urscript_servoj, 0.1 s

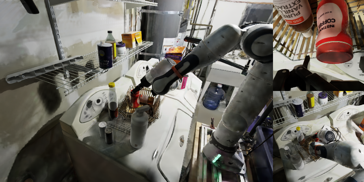R joints -22 -3 19 -147 18 185 -15, 590 -63 135, 63 -7 -77, 11 99 -1, 84. Camera 261 662 628, 34 -78 -53, -90 -43 5
servoj([-0.3876, -0.0532, 0.3372, -2.5727, 0.3192, 3.2294, -0.2572])
rq_move(0)

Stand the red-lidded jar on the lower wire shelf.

servoj([-0.4052, -0.0243, 0.3526, -2.5656, 0.2946, 3.2525, -0.2390])
